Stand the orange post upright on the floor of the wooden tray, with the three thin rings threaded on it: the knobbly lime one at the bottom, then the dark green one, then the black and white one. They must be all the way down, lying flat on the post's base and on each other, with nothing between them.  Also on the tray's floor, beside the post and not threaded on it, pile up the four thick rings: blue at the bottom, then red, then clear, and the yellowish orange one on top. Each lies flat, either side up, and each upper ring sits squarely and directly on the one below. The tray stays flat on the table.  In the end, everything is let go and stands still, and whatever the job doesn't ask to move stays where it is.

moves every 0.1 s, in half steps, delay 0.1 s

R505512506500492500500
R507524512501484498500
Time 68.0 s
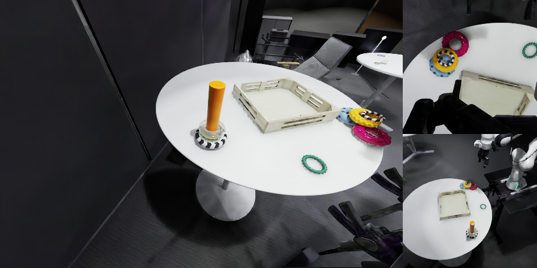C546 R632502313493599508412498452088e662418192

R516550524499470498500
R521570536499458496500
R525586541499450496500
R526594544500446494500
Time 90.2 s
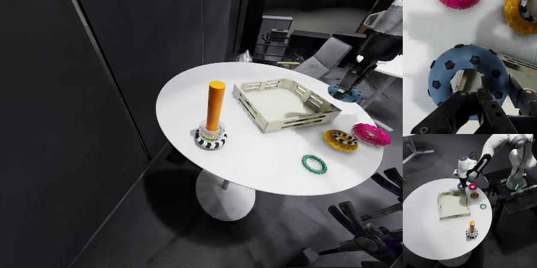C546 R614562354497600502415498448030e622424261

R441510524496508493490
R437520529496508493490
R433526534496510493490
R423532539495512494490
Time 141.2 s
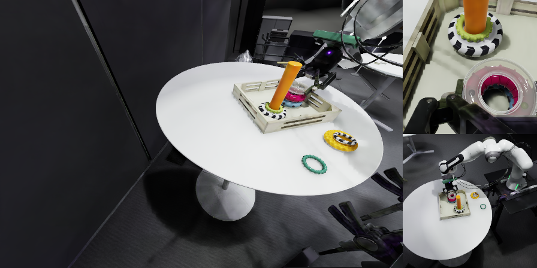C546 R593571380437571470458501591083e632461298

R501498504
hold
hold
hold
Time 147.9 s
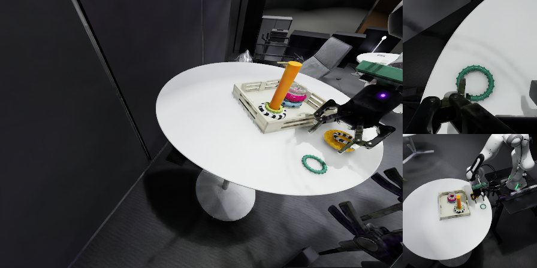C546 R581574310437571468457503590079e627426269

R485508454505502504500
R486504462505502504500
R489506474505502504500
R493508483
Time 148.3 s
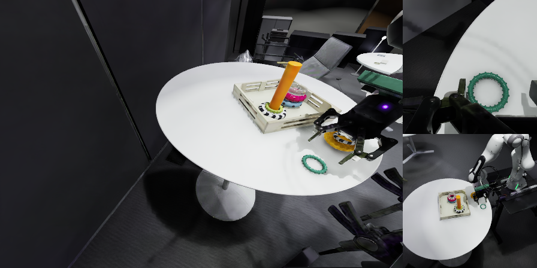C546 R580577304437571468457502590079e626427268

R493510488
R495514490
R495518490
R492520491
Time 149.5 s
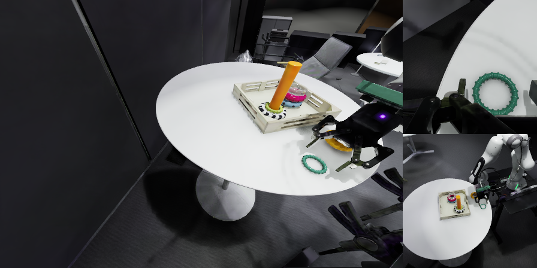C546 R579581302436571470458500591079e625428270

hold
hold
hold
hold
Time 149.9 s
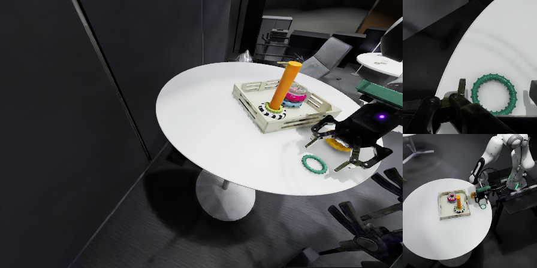C546 R578581302436571470458500591079e625428270

hold
hold
hold
hold
hold
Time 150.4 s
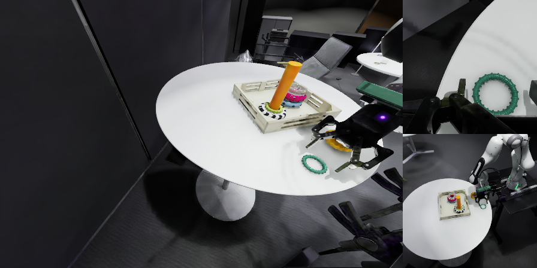C546 R579581302436571470458500591079e625428270

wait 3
R498504501
R496508501
R496512501
R495518503
R497524503
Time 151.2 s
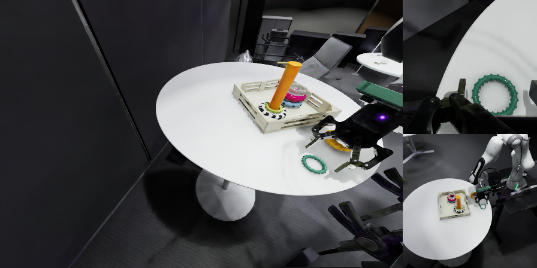C546 R578581302435570471458499591079e625428270

R499528502
R501532502
R501534502
R501532504
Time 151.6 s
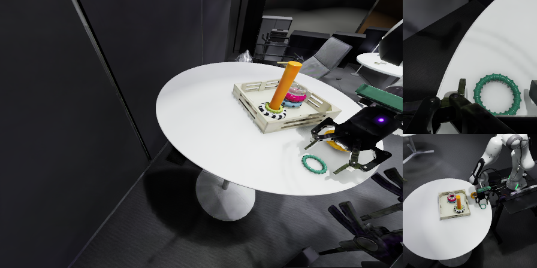C546 R578583301435570471458499591079e625429271

R500526506
R497522510
R497518511
R497516511
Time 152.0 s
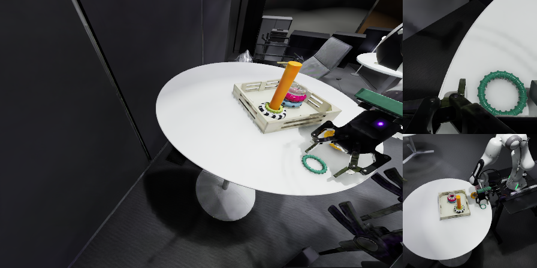C546 R579584300435570471458500591079e624430272

R497516511
R497514510
R498512508499500498460
R499508504499500498460
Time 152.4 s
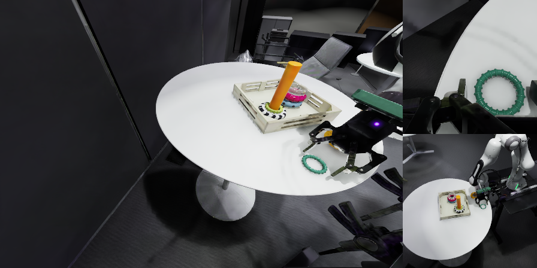C546 R578586302435571471458500591078e624431273

R499502502500500500460
R498498499500500500460
R501498498500500500460
R501498498500500500460
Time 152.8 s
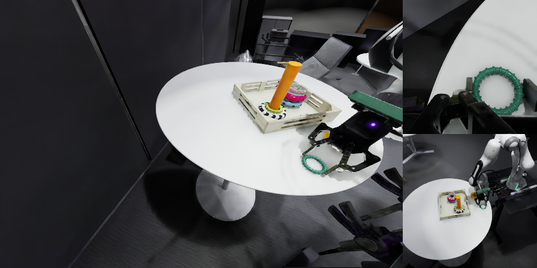C546 R578587302436571471458500591064e623432274

R501498498500500500460
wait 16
R503476497
R506456494
R504414507
R504378522
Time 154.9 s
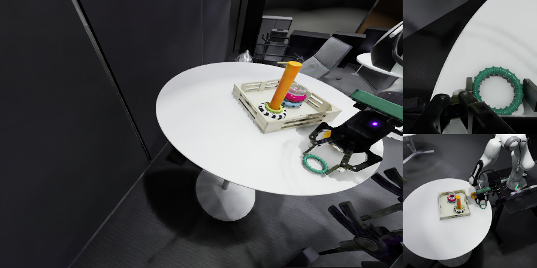C546 R578585302435571471458499591064e624430272

R499356544
R496346560
R493354571
R492364581
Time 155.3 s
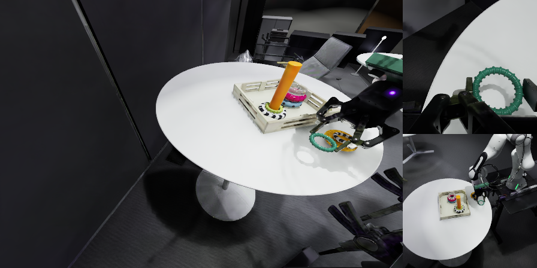C546 R577567310435571472458497591064e629422263

R489378591495500496490
R489388599493500496490
R488398607493498496490
R489406612493498496490
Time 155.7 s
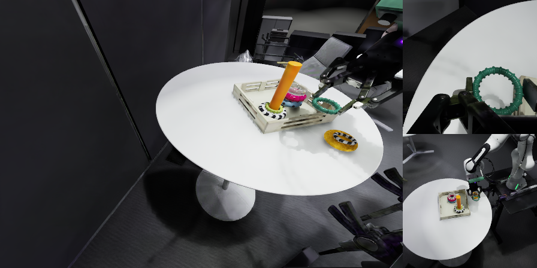C546 R574548323434570474459496591064e633418256

R489414620491498495490
R487424624492498493490
R489448620492496493490
R491470612492496493490
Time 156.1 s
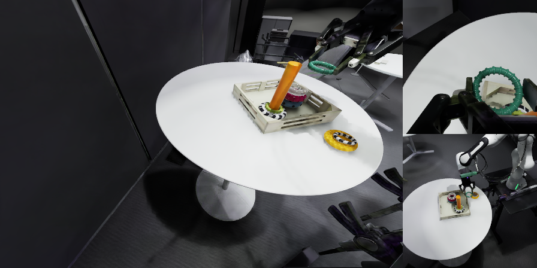C546 R571531339433570475460495591064e634419258

R494488596490496493490
R498510583490496491490
R499524571490496491490
R501530559490496491490
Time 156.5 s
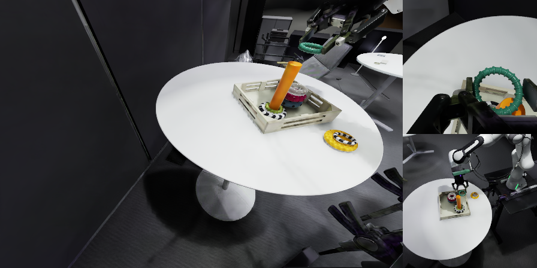C546 R568526354433569474460495591064e632424266

R502532547490496491490
R507534533492496491490
R508534523492496491490
R510534516492496491490
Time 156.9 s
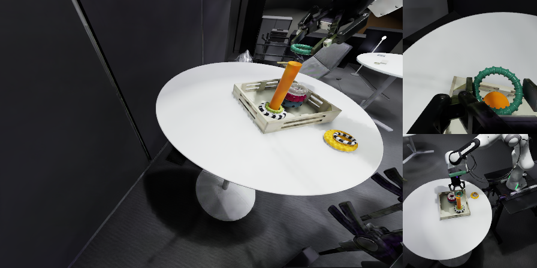C546 R567529358433569474460496591064e630427271

R509532511492498491490
R510532509494498494490
R510532507494498494490
R510526509494498494490
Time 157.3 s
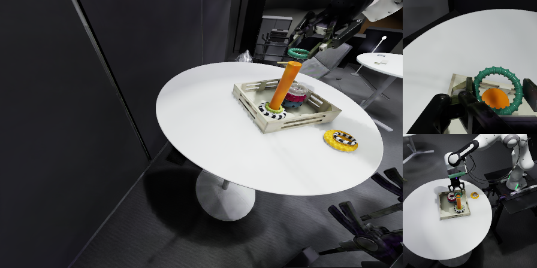C546 R567532359433570473460497591064e629429273

R510522509495498494490
R508516509495496494490
R508514509495496494490
R508514509495496494490
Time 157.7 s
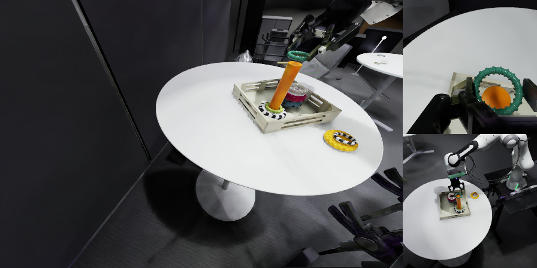C546 R567533359434570473460497591064e629430273

R508516507495496494490
R507514504495498494490
R505510504495498494490
R502504501
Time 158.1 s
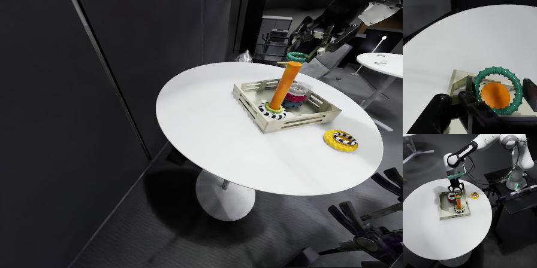C546 R568535360435570471458499591064e629431275

hold
hold
hold
hold
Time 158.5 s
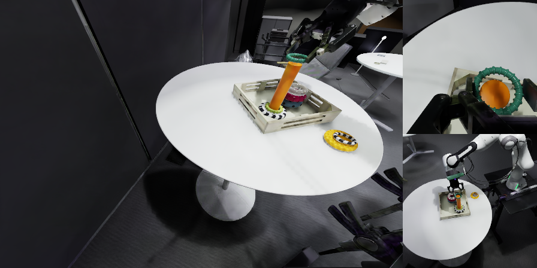C546 R568535361436571470458501591064e629432276

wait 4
R502506499
R502512499
R502512499
R502518499
R502522499
R500520500
R500522500
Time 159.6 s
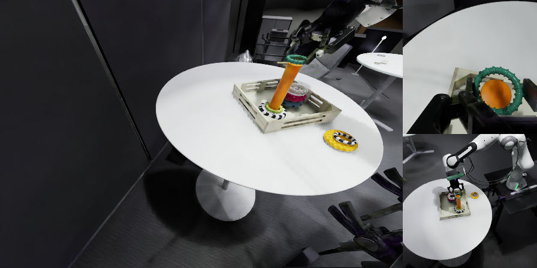C546 R568536360437571469458502591064e628432276

R501524502
R501522502
R501524504
R500526506
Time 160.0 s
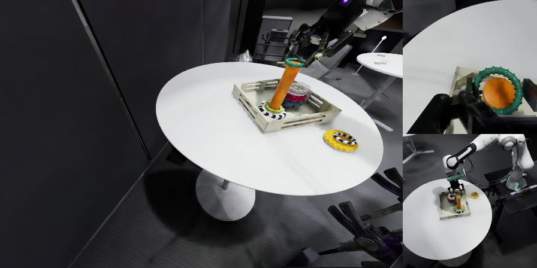C546 R568538360437571469458503591064e628433277

R500522506505502504490
R500518506505500504490
R498512506507500504490
R498510508507500504490
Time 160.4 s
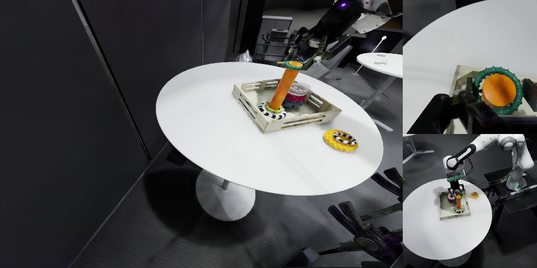C546 R568540360437571468458503591064e628433278

R498508508507500504490
R498508508507500504490
R496508505505500504490
R498506501
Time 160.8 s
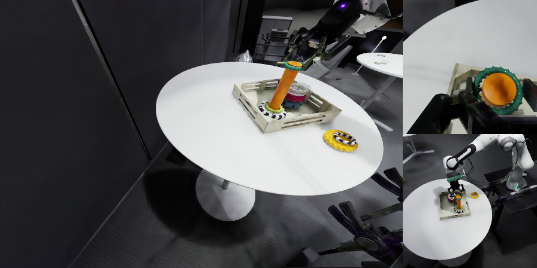C546 R569541360437571469458502591064e628434278

R496502501
hold
hold
hold
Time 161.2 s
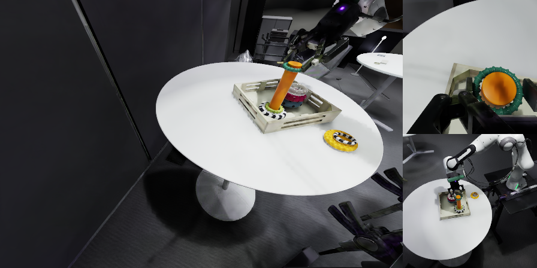C546 R568541360436571470458500591064e628434278

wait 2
R500520500
R498544499
R498572501
R496592501
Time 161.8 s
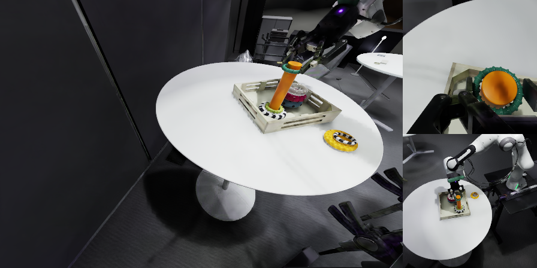C546 R568544360436571471458500591064e628435279

R495586503
R496588505
R496584507
R495574511
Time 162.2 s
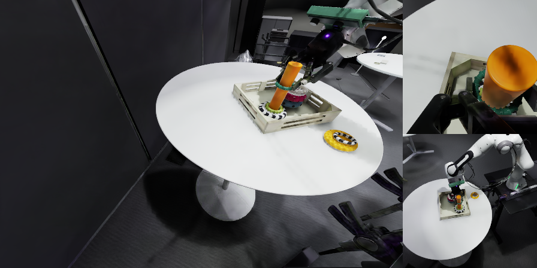C546 R568557359436571471459500591064e626440283

R494566513
R493556515
R493548517
R493538515
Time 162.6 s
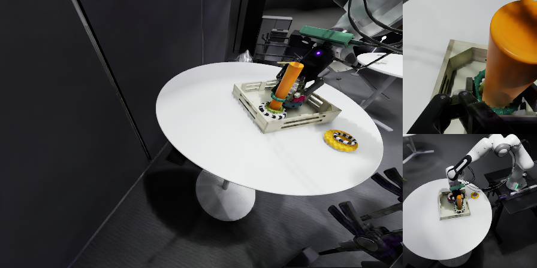C546 R568567359436571471459500591064e625444286

R493532515
R494524513
R494522513
R497520511
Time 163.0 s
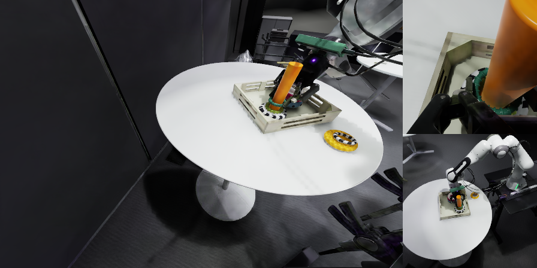C546 R567572359436571470459501591064e624447288

R497522511
R497522510
R497518511500500500514
R497512511500500500509
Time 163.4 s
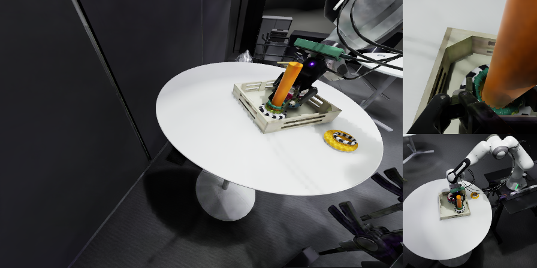C546 R568575359436571471459501591064e624449289

R497506511502500501509
R495502511
R495502511
R495502509
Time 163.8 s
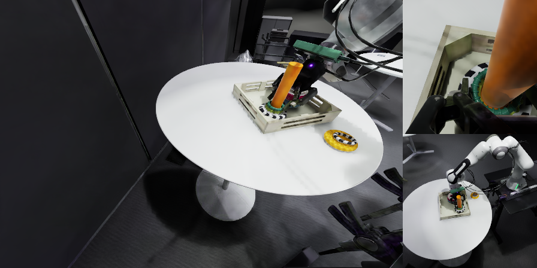C546 R567575359436571471459500591072e624449289

R497502510
R498504508
R499504504
hold
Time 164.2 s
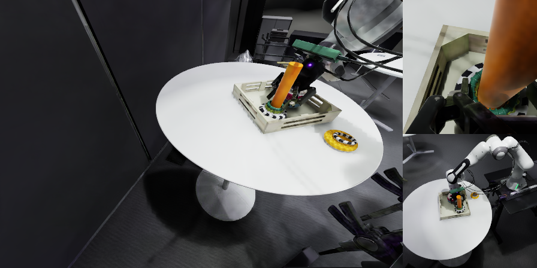C546 R567575360436571471459500591072e624450290

hold
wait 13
R515484505
R531472509
R555456506500494500500
